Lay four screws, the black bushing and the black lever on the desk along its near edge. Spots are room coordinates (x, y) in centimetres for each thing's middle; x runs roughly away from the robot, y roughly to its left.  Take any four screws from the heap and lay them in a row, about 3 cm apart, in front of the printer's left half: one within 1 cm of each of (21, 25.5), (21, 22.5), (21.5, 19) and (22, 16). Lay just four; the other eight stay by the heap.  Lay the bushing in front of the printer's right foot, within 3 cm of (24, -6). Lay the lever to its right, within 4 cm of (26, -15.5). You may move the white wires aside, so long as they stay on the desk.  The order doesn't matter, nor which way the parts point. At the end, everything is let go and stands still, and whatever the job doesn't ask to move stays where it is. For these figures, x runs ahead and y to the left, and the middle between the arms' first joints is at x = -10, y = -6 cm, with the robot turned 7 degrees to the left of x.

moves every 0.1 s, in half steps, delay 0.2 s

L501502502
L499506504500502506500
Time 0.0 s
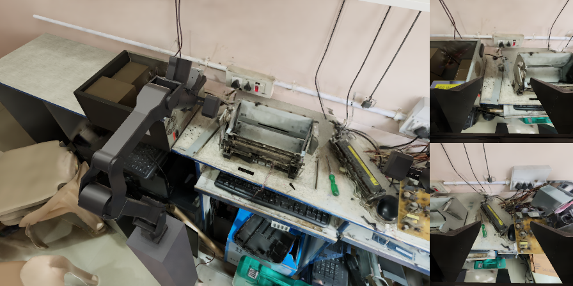C551 R625641341532563571591502458087 L483640408532565569590501457086

L501512510499506513500
L498516517499510519500
L497522521498514523500
L498528523497518528500
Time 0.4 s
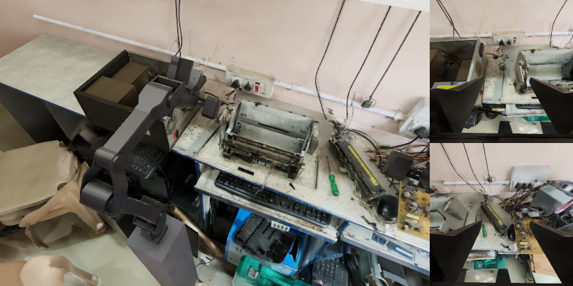C551 R625641341532563571591502458086 L484642410530568567588507453086

L497536528496520532500
L496542530495522535500
L494544531493526537500
L494550531492530539500
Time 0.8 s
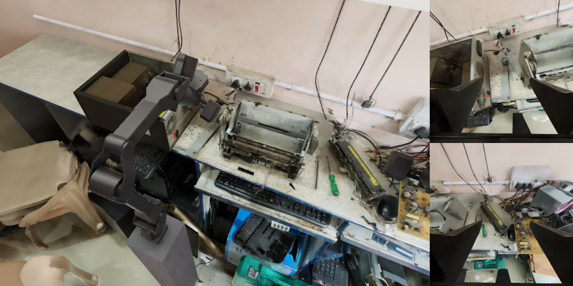C551 R626641341532563571591502458086 L483649414525575562579521443086

L490554534491534542500
L488558534490536540500
L488560532488538539500
L487562530486540539500
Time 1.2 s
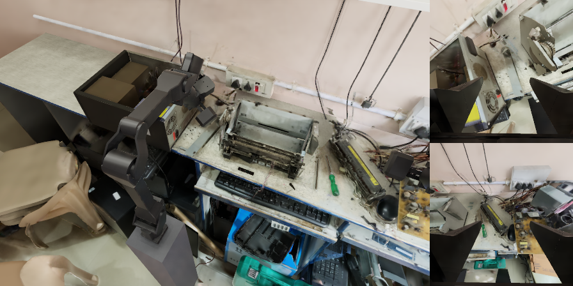C551 R626641341532563571591502458086 L482661421515585550553536423086

L484564527485540537500
L484566525485540535500
L485566523482542532500
L482564519481542530500
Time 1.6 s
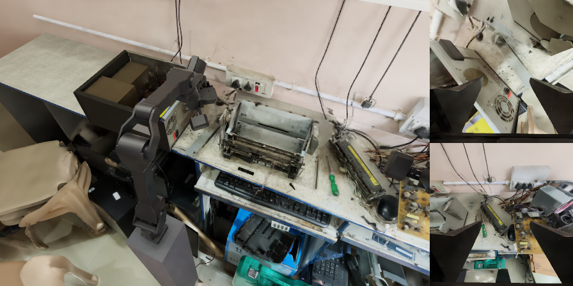C551 R626641341532563571591502458086 L479674426506593537520535408086

L484560517482540526500
L485558514483540523500
L484556510482536519500
L484550510484532517500
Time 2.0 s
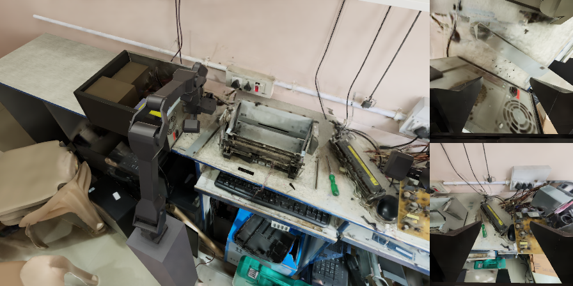C551 R626641341532563571591502458086 L476686428498597525491524403086

L486542508485530514500
L487536506487526512500
L491530505490520509500
L492522502491514506500
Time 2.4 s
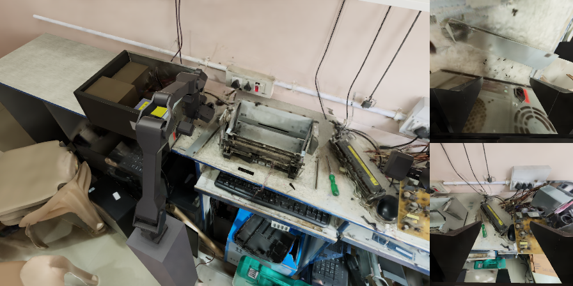C551 R626641341532563571591502458086 L473696430493599514467511406086

L496512501495510503500
L499504502
hold
hold
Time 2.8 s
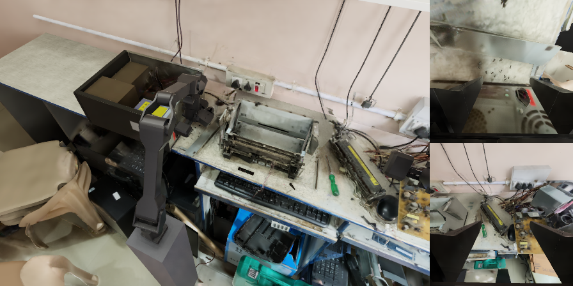C551 R626641341532563571591502458086 L472699430490599509458504409086

hold
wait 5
L499506496499502504460
L496518493498502509460
L497524490497504511460
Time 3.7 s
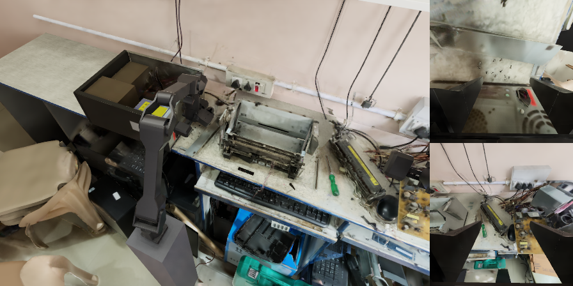C551 R626641341532563571591502458086 L472700430490599509458504409079

L496524493497504511462
L498524494498504509484
L498524494500502506493
L498526494499502504506
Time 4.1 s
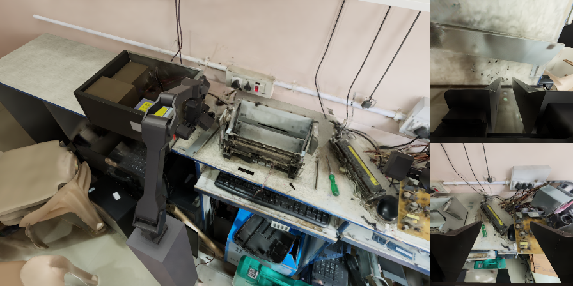C551 R626641341532563571591502458086 L471704428483598508455500411006

L501524498
L499524498499500502500
L499524498
L499522498
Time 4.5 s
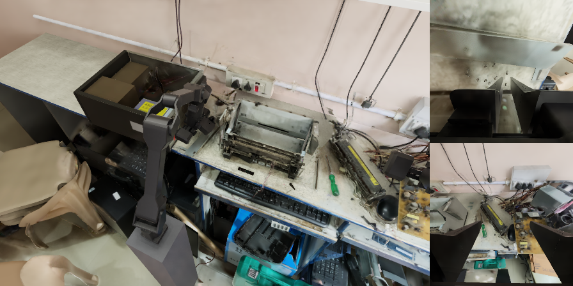C551 R626641341532563571591502458086 L471708428481598508455499411013

L499522498
L500514500
L500512500
L499508498500500500487
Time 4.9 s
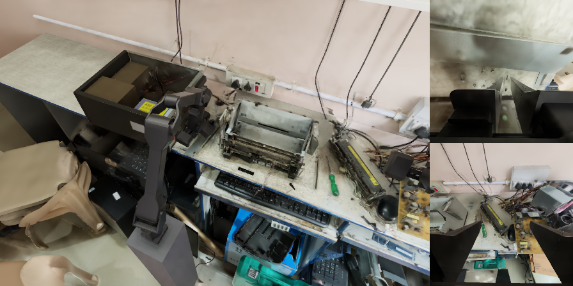C551 R626641341532563571591502458086 L471712428480598508454498411012

L501508498498502501488
L499506496
L499506496
L497508495
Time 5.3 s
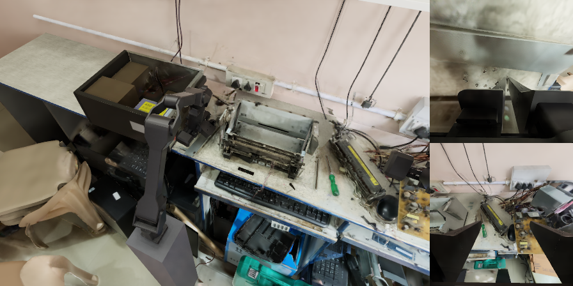C551 R626641341532563571591502458086 L472712428481598510454500411003

L496484486502510506497
L493462475507522511497
L491456467509530512497
L494460469513532511497
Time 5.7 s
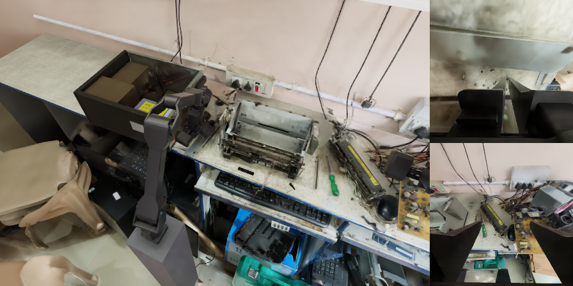C551 R626641341532563571591502458086 L471711427479597511451499413003

L494466469514534513497
L494468469514534513497
L492470469515534510497
L492472469515534508497
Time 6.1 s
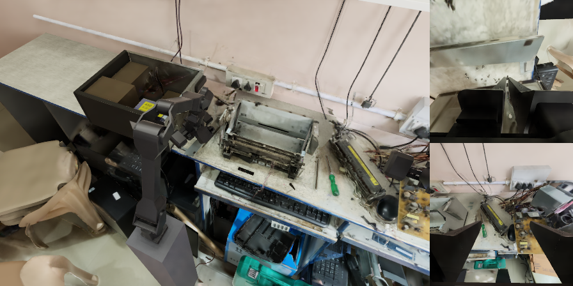C551 R626641341532563571591502458086 L469702419475593526429501429003

L494470469517534508497
L494472469517534508497
L494474471516534506497
L494474471516534506497
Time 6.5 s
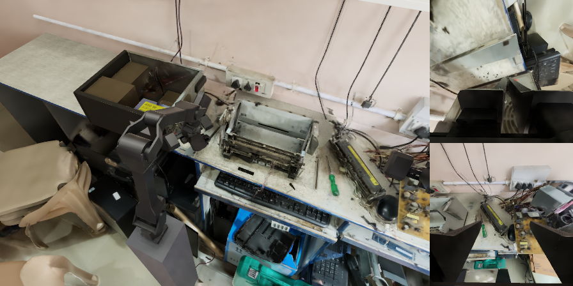C551 R626641341532563571591502458086 L468696413479588542415504448003

L496474468516534506497
L494474469518534504497
L494472471517534502497
L496476470517536502497
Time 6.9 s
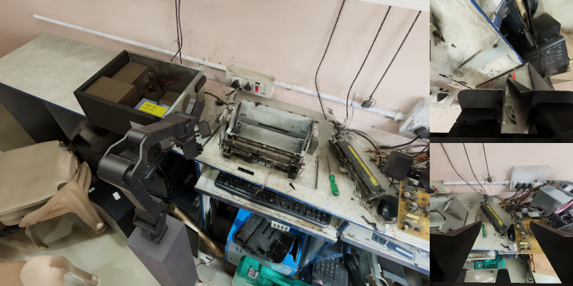C551 R626641341532563571591502458086 L466691408486583554406506467003

L497484482511522501497
L500496494502508501497
hold
hold
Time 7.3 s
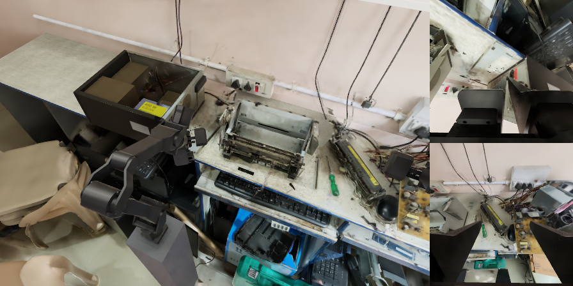C551 R626641341532563571591502458086 L466688403497578562401507487003

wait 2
L512504499500502500497
L548518500497514503497
L595534497495528503497
L631552486493538506497
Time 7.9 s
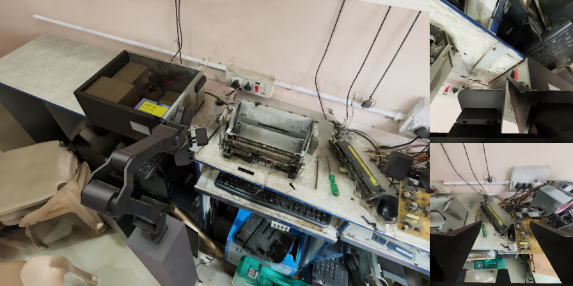C551 R626641341532563571591502458086 L468689403498578562401506488003

L651562468492542508497
L652568451492544508497
L637566440494542508497
L606558440496534507497
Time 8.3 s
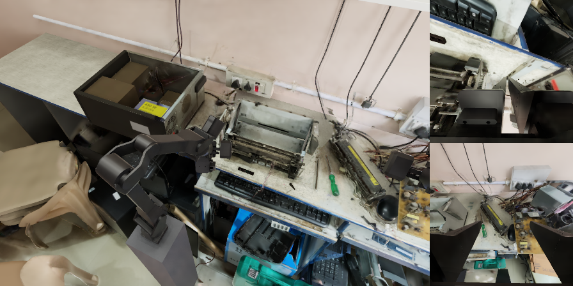C551 R626641341532563571591502458086 L497701397511582555402501518003

L565536458497522505497
L526514483499508502497
L506502498
hold
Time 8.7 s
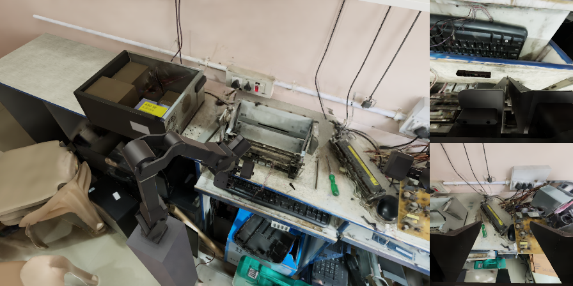C551 R626641341532563571591502458086 L511709389517584551406498535003

hold
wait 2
L504506499
L506512500
L506512500
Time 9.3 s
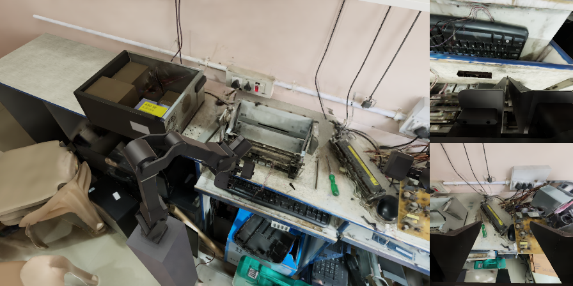C551 R626641341532563571591502458086 L511709389517584551406498534003

L502510501
L500510500
L500508500
L500504500500500500515
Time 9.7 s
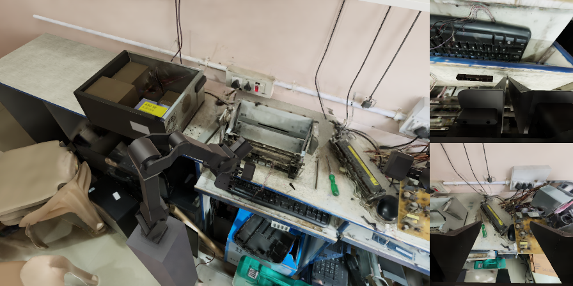C551 R626641341532563571591502458086 L512711389517584551406498534003

L500502500500500500515
L501500498500500500513
L501500498
L500502500
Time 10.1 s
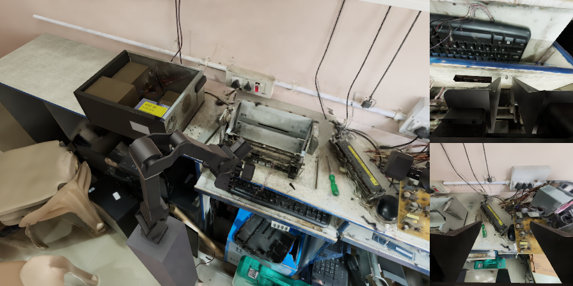C551 R626641341532563571591502458086 L512712389517584552406498534018

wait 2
L479474499496490501500
L459446503494478502500
L445432504492468500500
L439436504489464499500
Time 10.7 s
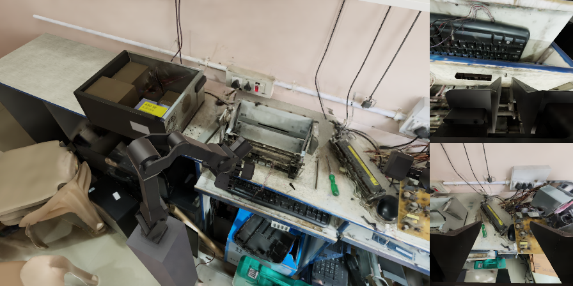C551 R626641341532563571591502458086 L510709389514585551405498530018

L435438505489462499500
L435440503489462499500
L435444503491460496500
L435444503491462496500
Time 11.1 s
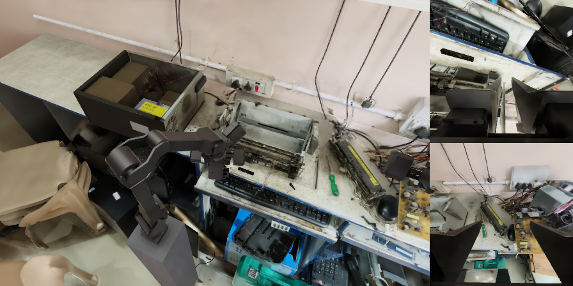C551 R626641341532563571591502458086 L496695390500589546400499502018

L435444505490462494500
L435446503490462494500
L435448503490460494500
L435448503490462494500
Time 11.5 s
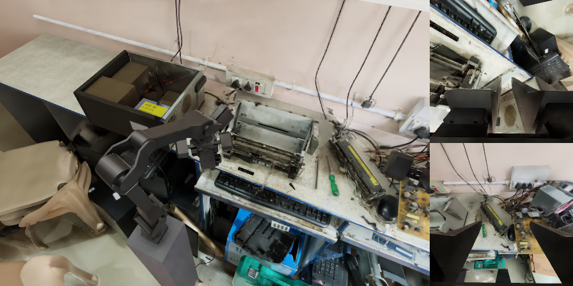C551 R626641341532563571591502458086 L483684391491592538403501475018

L436448503492462494500
L436448503494462493500
L436450503492462494500
L435450503494460491500
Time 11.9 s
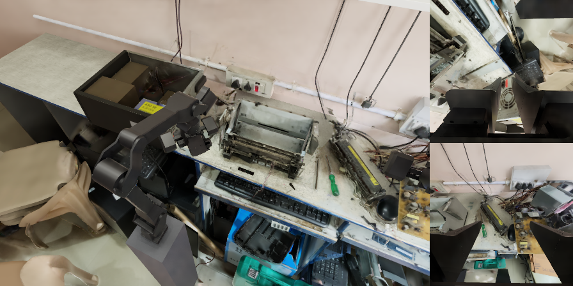C551 R626641341532563571591502458086 L472675391485594530412502453018

L463470502497478495500
L490490501499492498500
hold
hold
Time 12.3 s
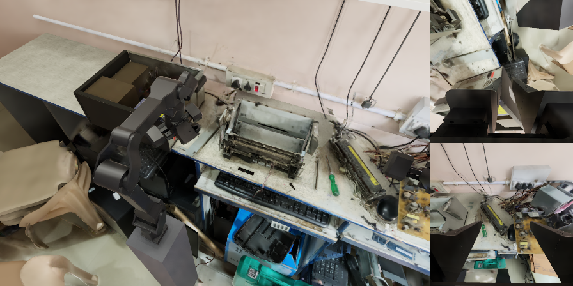C551 R626641341532563571591502458086 L462667392484596524424503435018

hold
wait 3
L500502506
L505510526498496501500
L512520551499490502500
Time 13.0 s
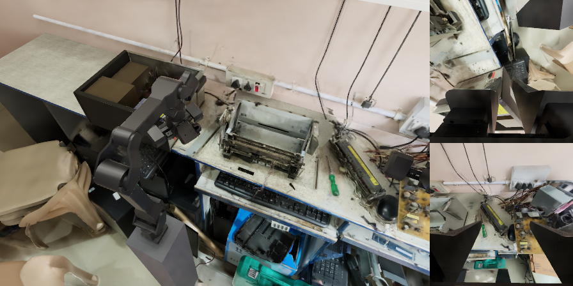C551 R626641341532563571591502458086 L463667392484596524424503435018

L519534571499484502500
L522550589501480502500
L523564600501480504500
L521578602501478504500
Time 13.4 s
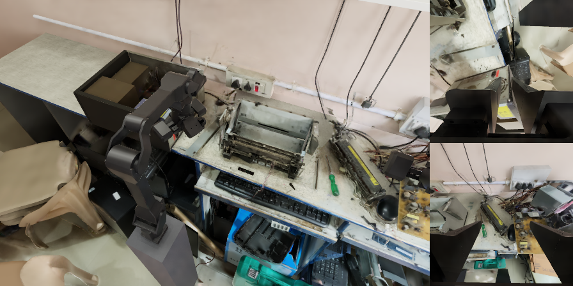C551 R626641341532563571591502458086 L466674406480596521430501428018

L520592598499478504500
L514598591500478506500
L511596578502480506500
L508586562503484503500
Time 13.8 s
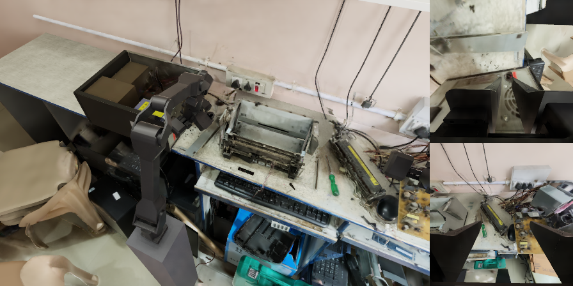C551 R626641341532563571591502458086 L469690423474595518440499420018

L508570545501488502500
L505542526501494502500
L501516510
L499504502
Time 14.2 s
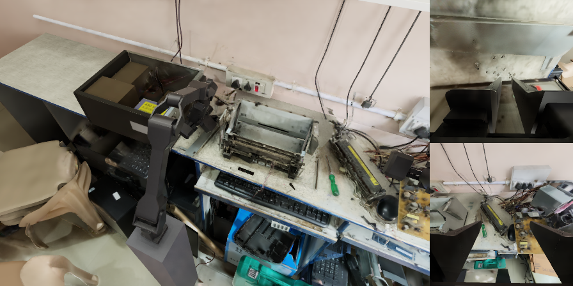C551 R626641341532563571591502458086 L471707434469594515450498414018

hold
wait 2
L500506500
L500514500
L500518500
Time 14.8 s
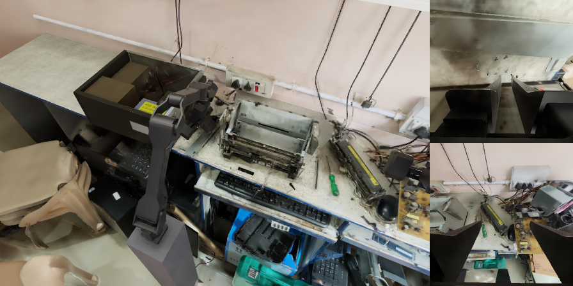C551 R626641341532563571591502458086 L471707434469594516450498414018

L498518501
L500518500
L500518500
L501514502
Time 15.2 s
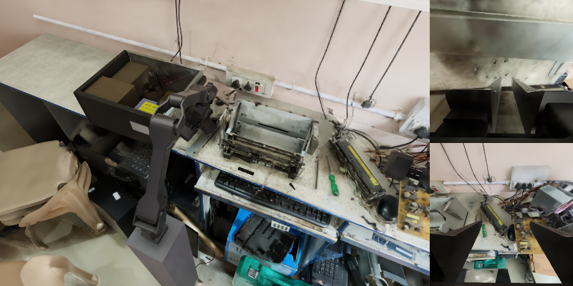C551 R626641341532563571591502458086 L471711434469594516450498414018

L500512500
L500508500500500500482
L499506498500500500483
L498506494
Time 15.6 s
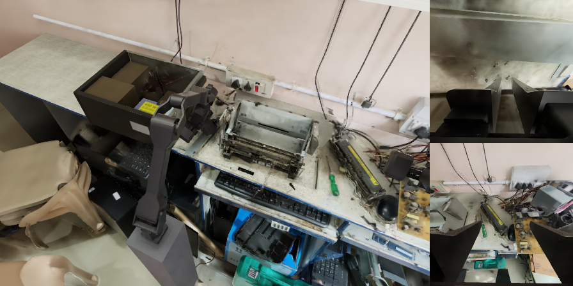C551 R626641341532563571591502458086 L471712435469594517450499414011

L497506495
L497508495
L497506495
L494482477499504502498
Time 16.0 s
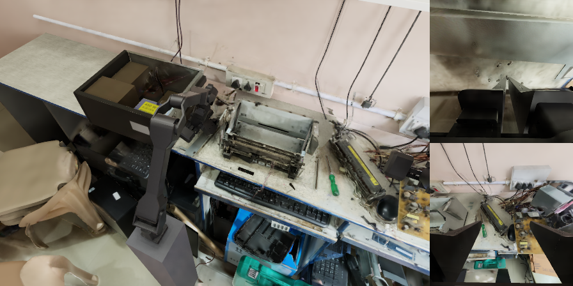C551 R626641341532563571591502458086 L471712436470594518449501414002

L489460459502508501498
L487442443509518504498
L489434435514526505498
L487446437512532505498
L490454447510534506498
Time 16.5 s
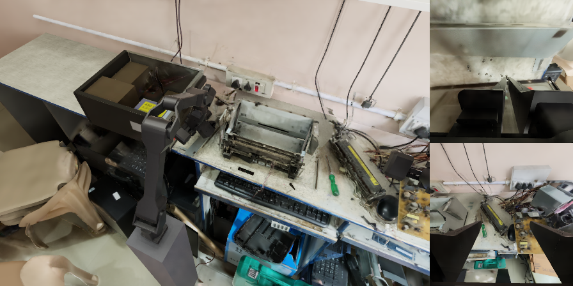C551 R626641341532563571591502458086 L468702424470592525440502420002

L492464456510534508498
L494468462510534508498
L496472468510536506498
L499476471510536506498
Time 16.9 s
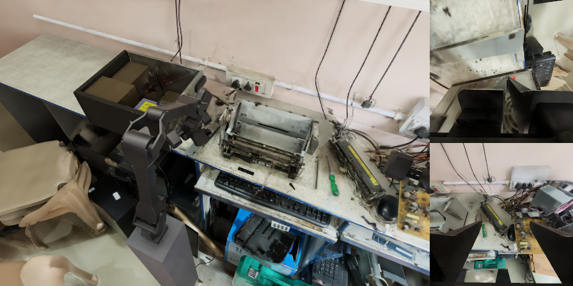C551 R626641341532563571591502458086 L467695416474589536425504434002

L500480475510534506498
L501480479510534506498
L502484483510536506498
L500484484510536506498
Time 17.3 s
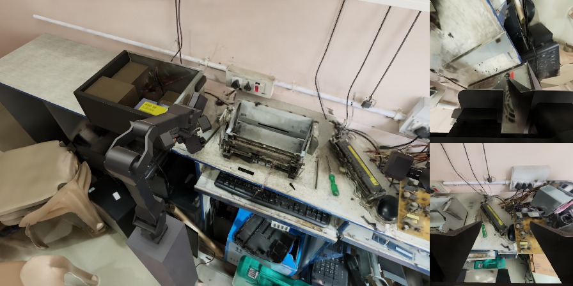C551 R626641341532563571591502458086 L466690410482585549410505458002

L502486485510536506498
L501488487510536506498
L504490491511534503498
L504490491511534503498
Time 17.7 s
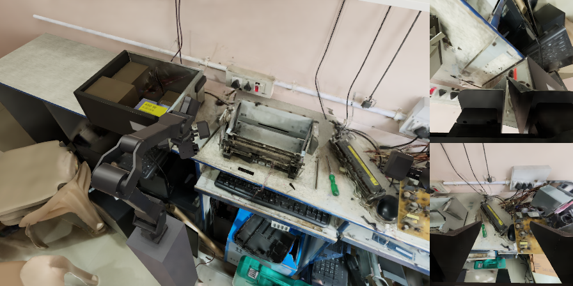C551 R626641341532563571591502458086 L466687407491582556402504479002

L503494495507522502498
L501498498502508501498
hold
hold
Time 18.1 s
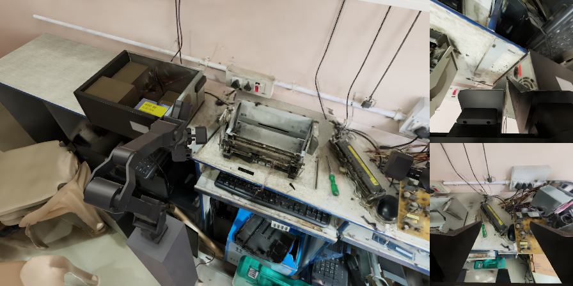C551 R626641341532563571591502458086 L467686406501579561400503498002

hold
hold
L512506499498502501498
L541520499496510501498
L581540493494520502498
